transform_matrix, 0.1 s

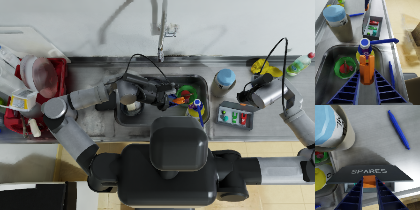R 329 -401 265, 29 -7 -96, -22 -98 0, 26. L 321 -64 304, 2 -81 -59, -100 -2 0, 28. Camera -18 29 1218, 33 0 -94, -1 -100 0
right matrix: 0.932 -0.222 0.287 0.329 -0.212 -0.975 -0.065 -0.401 0.295 0.000 -0.956 0.265; gripper: 0.026
left matrix: 0.015 -1.000 0.018 0.321 -0.585 -0.023 -0.811 -0.064 0.811 0.002 -0.585 0.304; gripper: 0.028

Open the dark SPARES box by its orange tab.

right matrix: 0.928 -0.222 0.301 0.337 -0.211 -0.975 -0.070 -0.402 0.309 0.002 -0.951 0.265; gripper: 0.019
left matrix: 0.015 -1.000 0.017 0.321 -0.586 -0.022 -0.810 -0.064 0.810 0.002 -0.586 0.304; gripper: 0.000
